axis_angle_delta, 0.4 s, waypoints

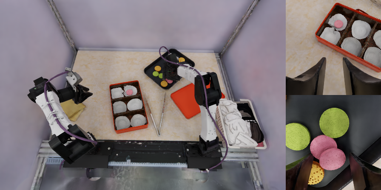R 484 -150 22, 49 -3 -87, -5 -100 0, 64. L 236 313 253, 62 -69 -38, -75 -67 -1, 29. Camera -149 42 932, 48 0 -88, 2 -100 1

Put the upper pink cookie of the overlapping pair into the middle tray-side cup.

right position: -0.4 0.1 0.4; rotation: 0.46 0.87 0.18 0.3; gripper: 3.4
left rotation: -0.82 -0.56 -0.12 0.2; gripper: 3.0
